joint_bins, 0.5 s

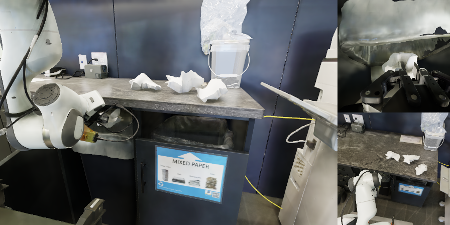R joints 26 65 -4 -112 11 234 12, 660 215 -125, 83 17 -53, -11 98 14, 22. Camera 35 -250 151, 93 21 -31, 23 -97 2

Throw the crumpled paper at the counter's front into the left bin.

130 136 126 141 131 126 129 1
